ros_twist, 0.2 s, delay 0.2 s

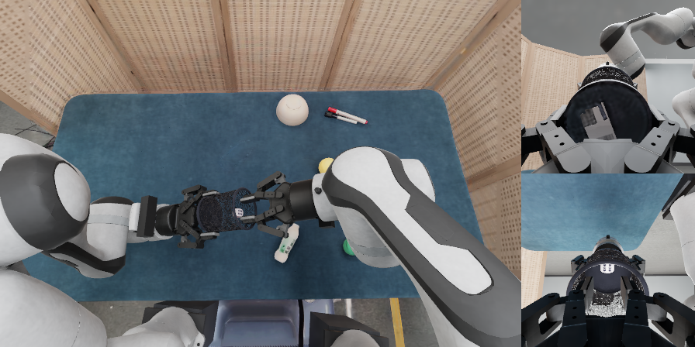R 309 61 299, -12 86 -50, -99 -13 0, 31. L 298 138 267, 12 -86 50, -99 -13 0, 81. Camera 181 18 880, 34 5 -94, 11 -99 -1

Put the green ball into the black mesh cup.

right_twist: {linear: {x: 0.015, y: -0.107, z: 0.045}, angular: {x: -0.03, y: -0.01, z: -0.02}}
right_gripper: {position: 0.032}
left_twist: {linear: {x: 0.000, y: 0.000, z: 0.000}, angular: {x: 0.00, y: 0.00, z: 0.00}}
left_gripper: {position: 0.041}
